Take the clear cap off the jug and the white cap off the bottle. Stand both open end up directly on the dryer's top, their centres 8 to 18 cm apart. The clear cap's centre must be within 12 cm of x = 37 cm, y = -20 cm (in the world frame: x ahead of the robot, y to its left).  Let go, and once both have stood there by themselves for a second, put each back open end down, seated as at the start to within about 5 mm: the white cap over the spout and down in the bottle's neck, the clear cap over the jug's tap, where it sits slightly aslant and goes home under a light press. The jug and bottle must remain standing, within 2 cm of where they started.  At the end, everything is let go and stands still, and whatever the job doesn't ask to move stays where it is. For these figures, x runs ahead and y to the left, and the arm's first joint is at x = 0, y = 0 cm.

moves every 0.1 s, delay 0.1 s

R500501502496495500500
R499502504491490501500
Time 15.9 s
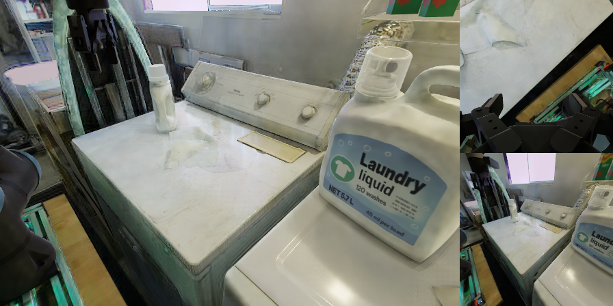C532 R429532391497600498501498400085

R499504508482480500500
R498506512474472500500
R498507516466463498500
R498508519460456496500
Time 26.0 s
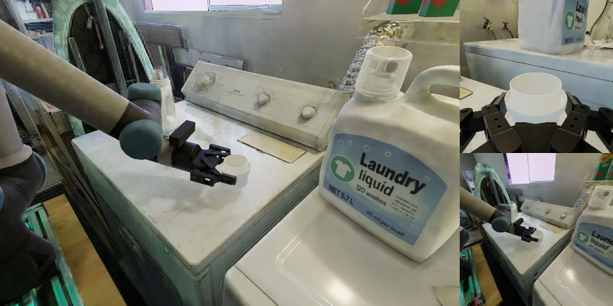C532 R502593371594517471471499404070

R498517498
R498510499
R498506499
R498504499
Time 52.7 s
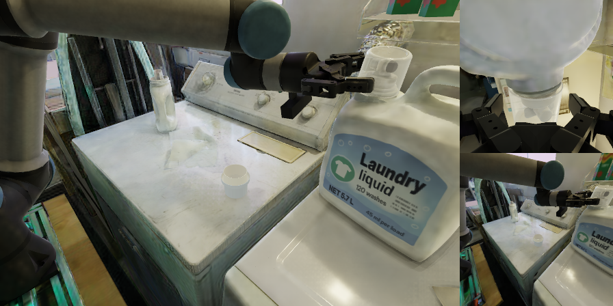C532 R558528350576489436562486577085

R441505540519495487500
R433514540531491479500
R433524534544488472500
R434531528553486467500
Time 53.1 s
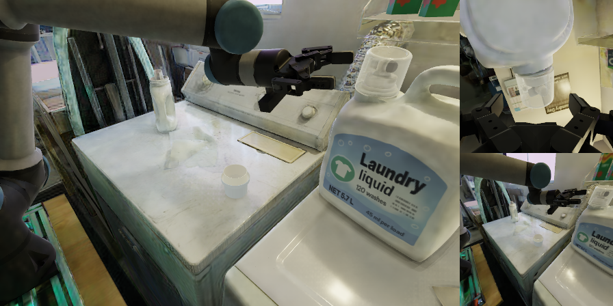C532 R544530360578490438556465575085

R438536522559486465500
R442539518562486464500
R444542515565487465500
R446544514566488466500
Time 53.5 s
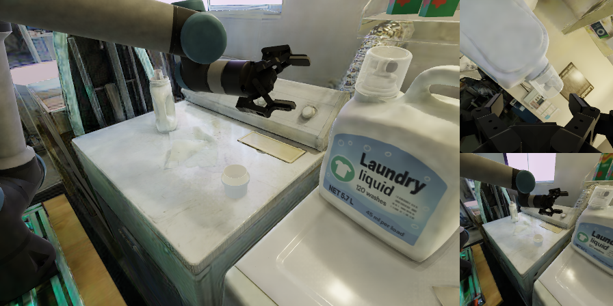C532 R530538365583495444530419551085

R447545513567489468500
R447546512568490469500
R447547512569492471500
R448548512570493472500
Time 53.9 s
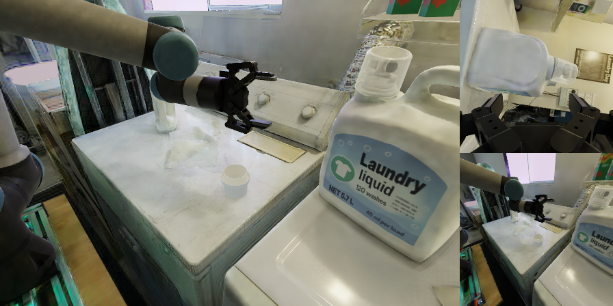C532 R519547368587501451505400507085

R448550511571494473500
R448551511571495474500
R449553511571496476500
R449555511571497478500
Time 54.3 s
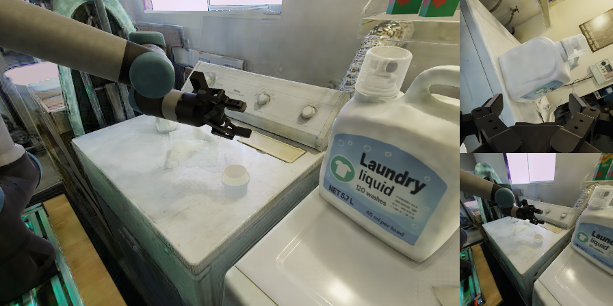C532 R505560371591508459481420444085

R451561510571498480500
R453567510570499481500
R460572508561500485500
R467576506552501488500
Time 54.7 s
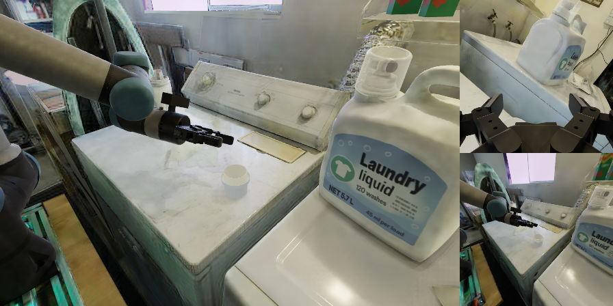C532 R495573374593513466473462412085

R477568504536501493500
R486559502523501496500
R491541500512500498500
R495527500506500500500
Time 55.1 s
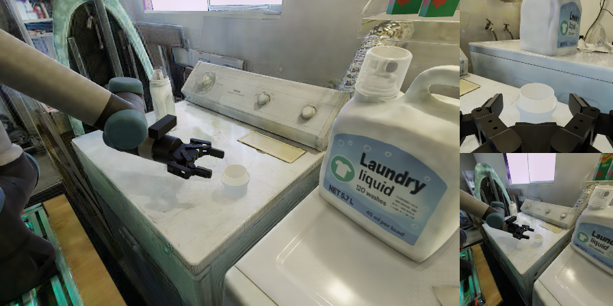C532 R489590375594516471471498404085

R497516499
R498509499
R498506499
R498505499
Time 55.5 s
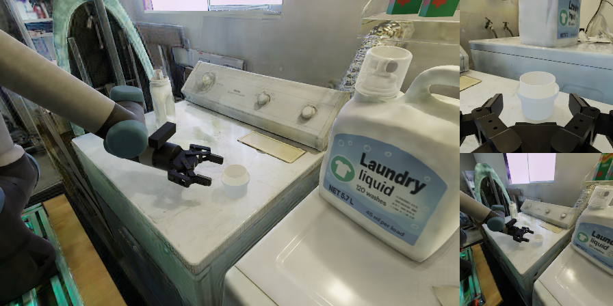C532 R489593375594517471471500404085

R498504498
R499503499
hold
hold
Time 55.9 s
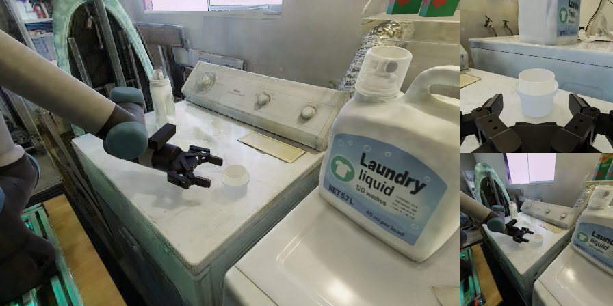C532 R488594375594518471471500404085

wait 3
R510501497
R519504494
R531507490
R541509488
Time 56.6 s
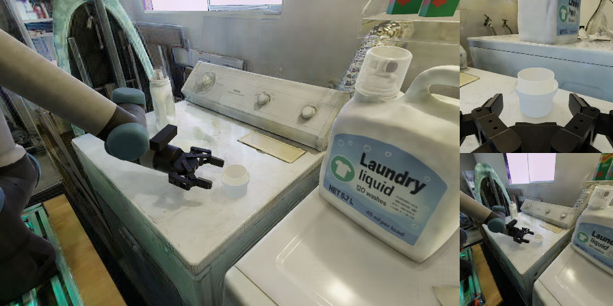C532 R491595374594518471471500404085

R540509488
R537507490
R527505493
R518502496
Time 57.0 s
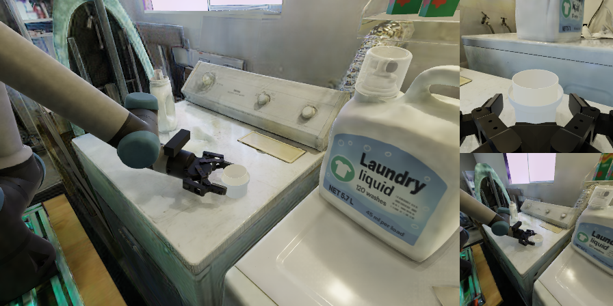C532 R500598371594518471471500404085

R511500498
R506499499
R504498500500500499460
R503498500500500499460
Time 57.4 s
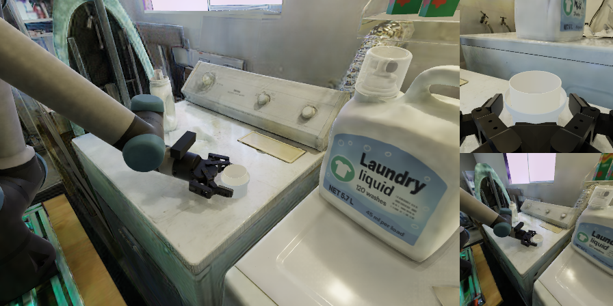C532 R502598370594518471471500404085

R502498501500500499460
R501498501
R501499501500500500460
R500500501500500500460
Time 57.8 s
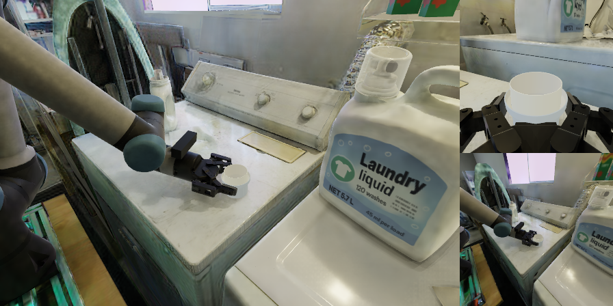C532 R502598370594517471471500404070

R499500500500500500460
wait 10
R501489500
R501480501
R498460506496498500490
R495443511491496501490
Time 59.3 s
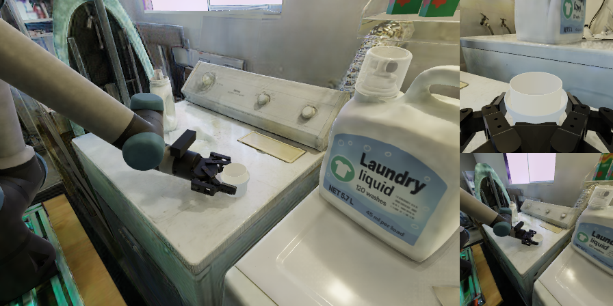C532 R502595370594517471471500404070

R487429524480492502490
R480421535470488502490
R473421547460484502490
R467423555453481502490
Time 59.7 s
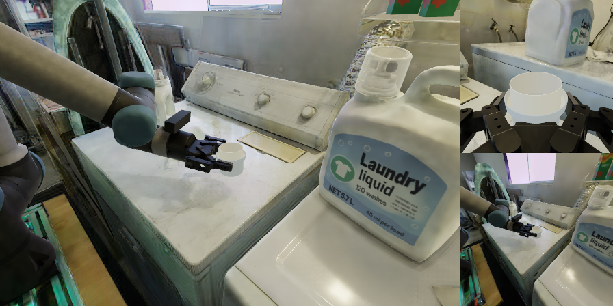C532 R498579377596514475478482404070

R463428561448480500490
R461433565445480499490
R459438568442481497490
R458443570440481495490
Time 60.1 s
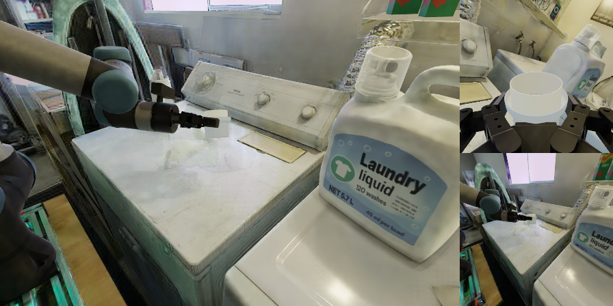C532 R489562391599507488494442419069

R457447572439482493490
R456451573438483492490
R455455574438484490490
R454459574437485488490
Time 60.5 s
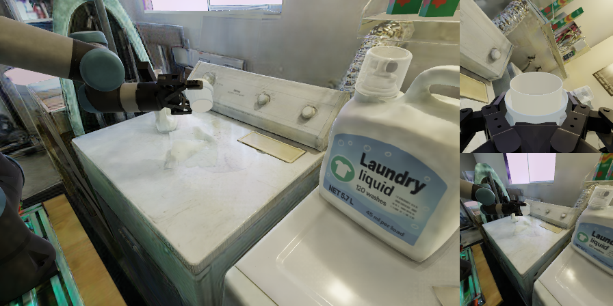C532 R480551407600500500500413452069

R454463575437486486490
R454467576436487484490
R453473576436488482490
R453477577436489480490
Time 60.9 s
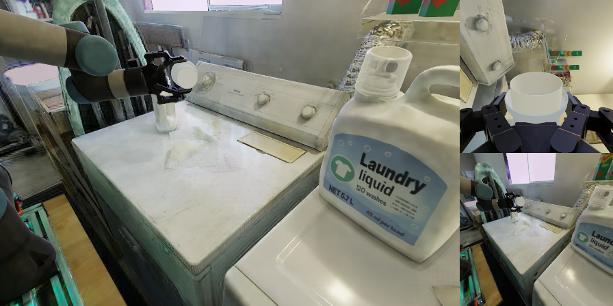C532 R469543424599493515493400502069

R453484577436490478490
R453488578436491477490
R453493578437493475490
R453497579438494473490
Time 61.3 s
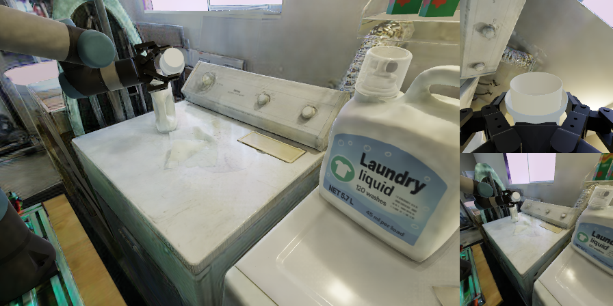C532 R456538445594488531471423556069

R452500580439495472490
R451502581440496470490
R453506577446497472490
R455508573452498473490
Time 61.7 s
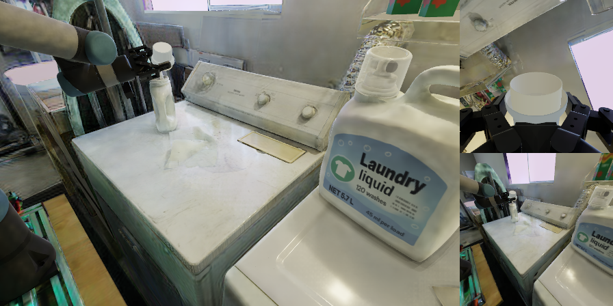C532 R444538464589485542455468584069

R463511561465499480490
R470512549476499485490
R481510533486500491490
R489507521492500495490
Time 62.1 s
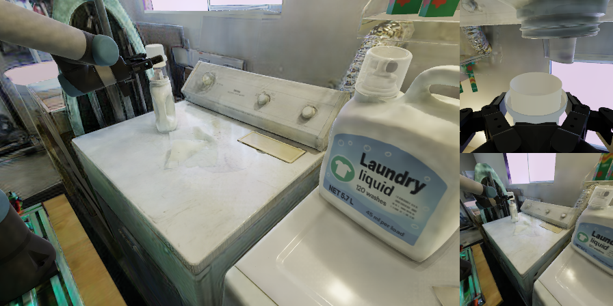C532 R435540478586483548452500588069

R494504512496500498490
R498502507
R499501505
R500501503
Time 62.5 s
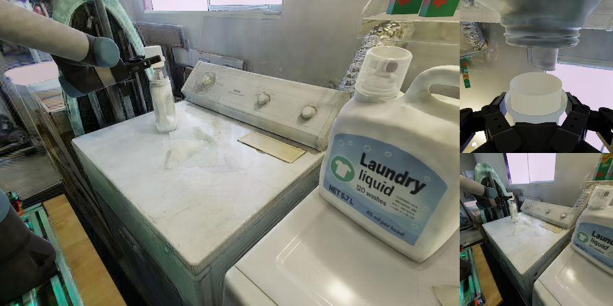C532 R434541480586483548452504587069

R501501502
hold
hold
hold
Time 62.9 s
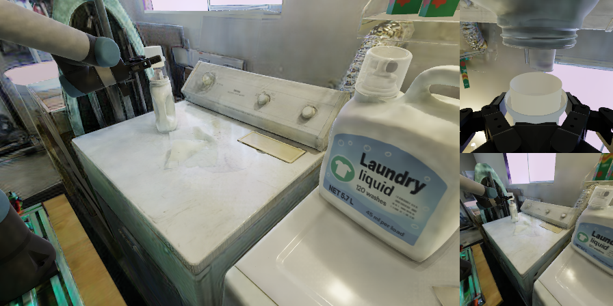C532 R434541481586483548452504587069

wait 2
R500504500
R501509500
R501518500499500501490
R500527500
R500531499
R500533499
